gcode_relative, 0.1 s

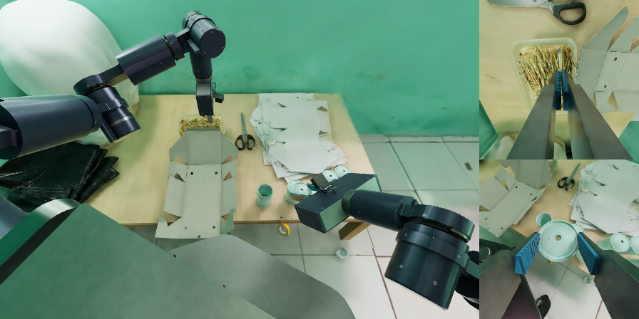R 460 17 172, 33 54 -77, 86 -52 0, 46. L 613 398 128, 0 -1 -100, -85 -53 1, 2. Base. Head 28 55. Camera 145 37 700, 51 26 -82, 46 -89 0

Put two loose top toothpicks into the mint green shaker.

T1 G91 G1 X0.0 Y0.0 Z0.0 A0.0 B0.0 C0.0 S3.0
T2 G91 G1 X-7.0 Y-13.8 Z12.5 A-1.9 B-0.6 C-2.0 S0.0
